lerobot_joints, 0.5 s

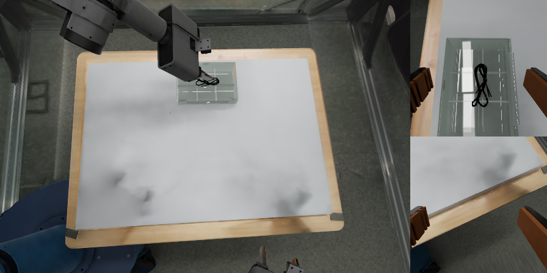R joints -136 -41 88 -90 54 -3, 495 -241 160, 43 38 -82, 66 -75 0, 67. L joints -40 53 -90 -63 54 -37, 563 239 154, 56 -24 -79, -40 -91 -1, 68. Camera 389 -33 727, 15 18 -97, 89 -45 5
{"right_j1.pos": -136.0, "right_j2.pos": -40.8, "right_j3.pos": 88.2, "right_j4.pos": -89.6, "right_j5.pos": 53.7, "right_j6.pos": -2.9, "right_grip.pos": 99, "left_j1.pos": -39.5, "left_j2.pos": 53.3, "left_j3.pos": -89.9, "left_j4.pos": -62.8, "left_j5.pos": 54.4, "left_j6.pos": -37.1, "left_grip.pos": 100}

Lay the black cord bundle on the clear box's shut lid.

{"right_j1.pos": -136.0, "right_j2.pos": -40.8, "right_j3.pos": 88.2, "right_j4.pos": -89.6, "right_j5.pos": 53.7, "right_j6.pos": -2.9, "right_grip.pos": 100, "left_j1.pos": -40.6, "left_j2.pos": 52.8, "left_j3.pos": -90.8, "left_j4.pos": -63.5, "left_j5.pos": 55.2, "left_j6.pos": -37.3, "left_grip.pos": 100}
